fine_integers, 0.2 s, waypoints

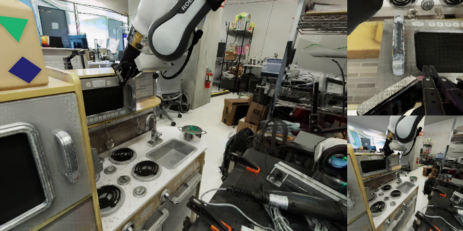R 757 54 385, 58 4 -81, -4 100 1, 0. Camera 202 413 511, 59 -72 -36, -76 -65 5
75676,5401,38518,-475,25217,359,0

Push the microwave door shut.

77089,5411,38333,-802,25282,293,0
